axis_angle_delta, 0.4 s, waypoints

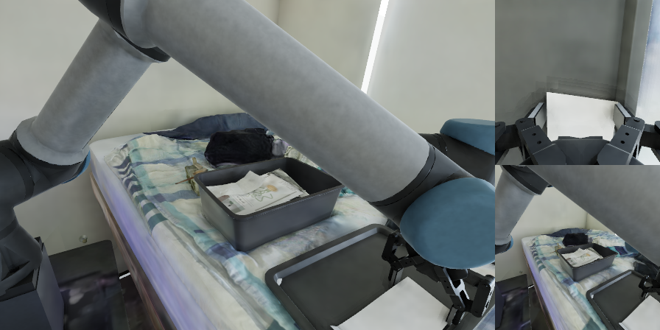R 618 -447 71, 2 -6 -100, -3 -100 6, 78. Camera 190 -513 422, 53 76 -38, 83 -56 6

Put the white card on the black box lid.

position: 0.0 0.0 -0.1; rotation: 0.83 -0.56 0.00 0.6; gripper: 8.5
